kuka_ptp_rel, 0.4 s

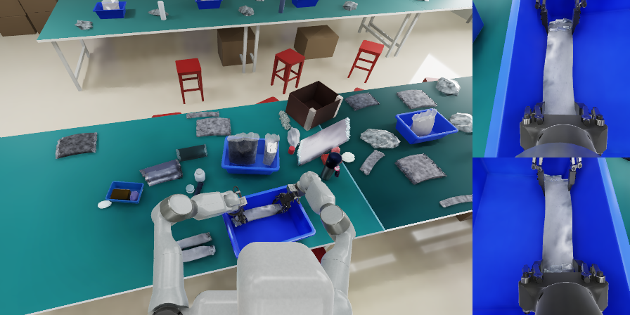R joints 18 64 -98 30 51 27 -66, 619 -203 31, -6 46 -89, 95 30 9, 60. L joints 150 80 -75 -68 -84 24 13, 568 -34 33, 21 -35 -91, -95 -30 -10, 60. Camera -62 53 1345, 63 -2 -78, 0 -100 2

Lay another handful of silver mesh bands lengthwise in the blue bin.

R: PTP_REL {A1 4.77, A2 -2.99, A3 -0.45, A4 6.80, A5 -0.59, A6 -2.77, A7 0.01}
R: GRIP(60.4)
L: PTP_REL {A1 -3.66, A2 -1.47, A3 -1.04, A4 -3.88, A5 -0.95, A6 2.15, A7 -0.06}
L: GRIP(60.5)
